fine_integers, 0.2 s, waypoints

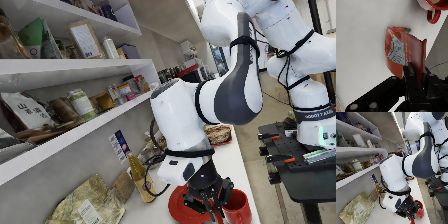R 374 469 176, 0 -1 -100, -92 -38 0, 9. Camera 250 782 531, 40 -89 -19, -87 -31 -37
37378,46886,17574,26052,-17412,88,869

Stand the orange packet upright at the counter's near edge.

36640,46083,17488,25950,-17585,42,14
